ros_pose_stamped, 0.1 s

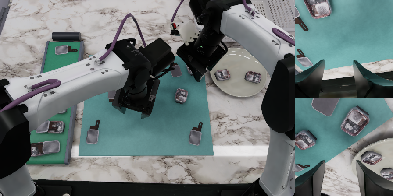R 377 -165 70, 4 11 -99, 73 -68 -5, 55. L 238 39 80, 13 -2 -99, -25 -97 -1, 52. Camera 7 3 704, 40 0 -92, 2 -100 1
right_pose: {position: {x: 0.3771, y: -0.1651, z: 0.0698}, orientation: {x: -0.916, y: -0.397, z: -0.042, w: 0.044}}
right_gripper: {position: 0.0551}
left_pose: {position: {x: 0.2383, y: 0.0387, z: 0.0800}, orientation: {x: 0.990, y: -0.127, z: 0.064, w: 0.002}}
left_gripper: {position: 0.0518}

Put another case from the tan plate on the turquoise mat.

right_pose: {position: {x: 0.3811, y: -0.1958, z: 0.0848}, orientation: {x: -0.880, y: -0.468, z: -0.059, w: 0.053}}
right_gripper: {position: 0.0565}
left_pose: {position: {x: 0.2328, y: 0.0004, z: 0.0834}, orientation: {x: 0.991, y: -0.107, z: 0.078, w: 0.007}}
left_gripper: {position: 0.0521}
